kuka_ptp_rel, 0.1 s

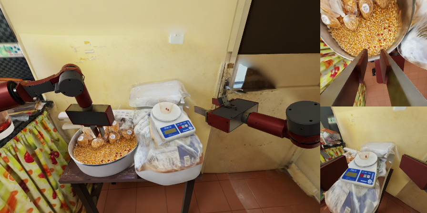R joints 31 67 -35 -121 6 49 121, 574 -178 380, 80 55 -23, 56 -83 0, 91. L joints -7 68 -4 -88 -91 92 -59, 575 260 239, 11 -5 -99, -12 -99 3, 21. Torso joints 541. Base. Camera 88 -1 697, 84 0 -55, 0 -100 -1

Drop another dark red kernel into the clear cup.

R: GRIP(91.7)
L: PTP_REL {A1 2.07, A2 0.08, A3 1.38, A4 1.28, A5 0.24, A6 -0.48, A7 -0.90}
L: GRIP(19.5)
SET_base({forward 0.0, left 0.0, turn_left 0.06})
